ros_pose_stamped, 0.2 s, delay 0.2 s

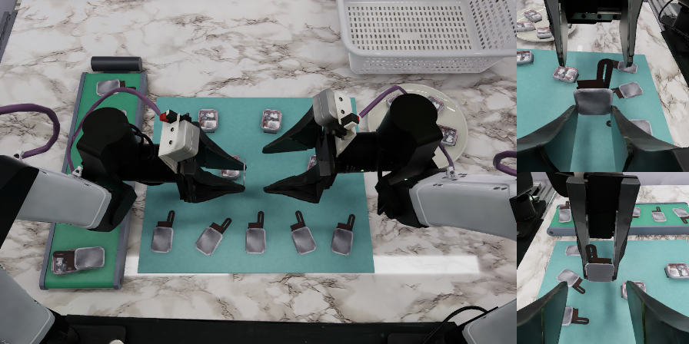R 257 -16 148, -6 100 -1, 100 6 -2, 60. L 256 35 114, 1 -100 -3, -100 -2 7, 34. Camera 7 3 704, 40 0 -92, 2 -100 1
right_pose: {position: {x: 0.2571, y: -0.0161, z: 0.1483}, orientation: {x: -0.493, y: -0.514, z: -0.478, w: 0.515}}
right_gripper: {position: 0.0604}
left_pose: {position: {x: 0.2558, y: 0.0347, z: 0.1144}, orientation: {x: 0.527, y: -0.486, z: 0.479, w: 0.506}}
left_gripper: {position: 0.0340}

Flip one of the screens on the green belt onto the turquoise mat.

right_pose: {position: {x: 0.2653, y: -0.0141, z: 0.1479}, orientation: {x: -0.500, y: -0.506, z: -0.485, w: 0.508}}
left_pose: {position: {x: 0.2657, y: 0.0288, z: 0.1281}, orientation: {x: 0.512, y: -0.490, z: 0.503, w: 0.494}}
left_gripper: {position: 0.0233}
